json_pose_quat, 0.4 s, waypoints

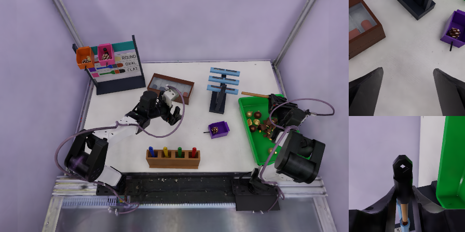R 378 -422 165, 96 -21 -20, -20 4 -98, 22. L 328 43 148, 50 -75 -43, -81 -58 8, 79. Camera -157 29 973, 48 2 -88, 0 -100 -3
{"right": {"position": [0.378, -0.422, 0.165], "rotation": [0.395, -0.487, 0.604, -0.492], "gripper": 0.022}, "left": {"position": [0.328, 0.043, 0.148], "rotation": [0.273, 0.764, -0.366, 0.456], "gripper": 0.079}}

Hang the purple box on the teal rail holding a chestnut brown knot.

{"right": {"rotation": [0.395, -0.487, 0.603, -0.492], "gripper": 0.000}, "left": {"position": [0.277, -0.060, 0.070], "rotation": [0.346, 0.673, -0.489, 0.434], "gripper": 0.080}}
